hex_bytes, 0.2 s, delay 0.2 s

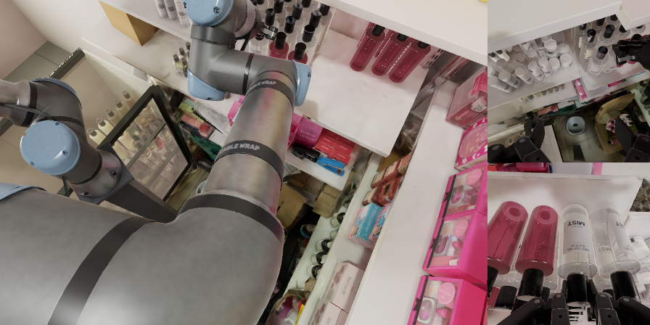R 42 493 568, 33 72 61, -88 0 47, 28. L -211 343 537, 35 89 29, 65 -1 -76, 88. Camera 645, 0 93 37, 100 0 0

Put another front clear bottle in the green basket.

7FC803772800800800FF6800800800800800800000
